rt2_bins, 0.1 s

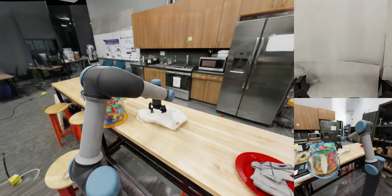R 631 75 26, 0 0 -100, 2 -100 0, 85. Camera -133 -303 588, 77 47 -43, 50 -87 -6

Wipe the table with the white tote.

0 126 124 128 128 128 128 1
